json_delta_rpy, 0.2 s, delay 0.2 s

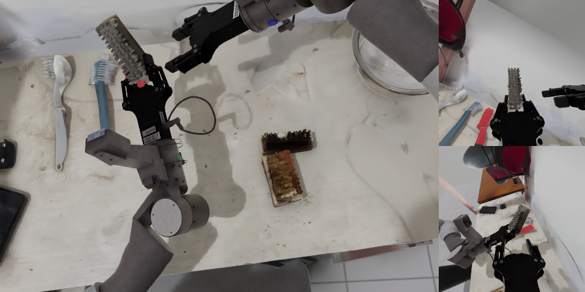R 506 52 251, 1 78 -63, 96 -17 -20, 58. L 513 124 193, 97 18 15, 8 -85 51, 36. Camera 147 -5 850, 31 0 -95, -7 -100 -3

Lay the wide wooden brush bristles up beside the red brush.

{"right": {"position": {"x": -5.5, "y": -13.9, "z": -9.4}, "rotation": {"roll": 0.0, "pitch": -0.7, "yaw": 1.0}, "grip": 0.81}, "left": {"position": {"x": -1.1, "y": -2.3, "z": -6.0}, "rotation": {"roll": 1.1, "pitch": 2.2, "yaw": -0.9}, "grip": 0.00}}
